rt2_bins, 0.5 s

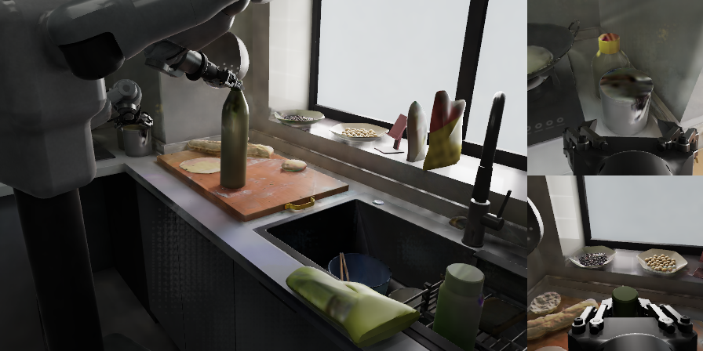R 567 -107 335, 89 -7 -44, -8 -100 -1, 33. L 566 388 131, 54 61 -58, 75 -66 0, 89. Camera -490 -921 553, 77 53 -35, 56 -83 0

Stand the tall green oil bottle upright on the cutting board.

0 120 134 128 124 122 128 255 128 128 128 128 128 128 0
